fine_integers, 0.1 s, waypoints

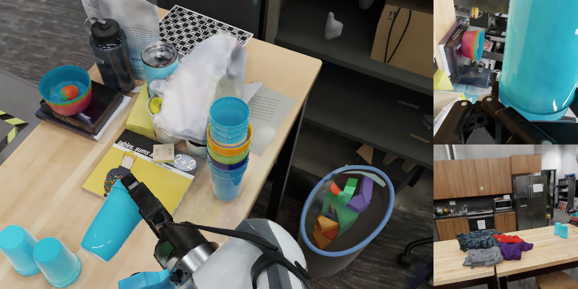R 433 413 274, 52 85 -9, -7 15 99, 74. Camera 145 159 910, 54 20 -82, 35 -94 0
43312,41292,27374,4101,19978,17482,7412

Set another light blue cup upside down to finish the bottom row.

40381,43392,24374,6446,21380,18087,5301
